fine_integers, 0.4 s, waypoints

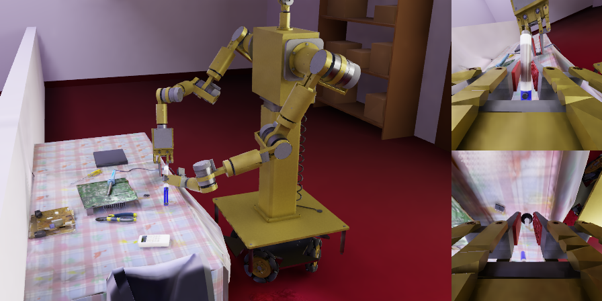R 527 -90 94, 7 27 -96, -99 9 -5, 19. L 540 54 126, 22 -94 -26, -92 -12 -36, 18. Base. Camera 916 1824 907, -32 -88 -34, -94 34 0
52715,-8970,9390,-19592,21286,2234,1927,54005,5374,12586,13871,-16097,14516,1809,0,0,0

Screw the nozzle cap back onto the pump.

52315,-5899,16144,-17617,19240,4372,1213,54010,5364,12592,13874,-16101,14516,0,0,3,-1
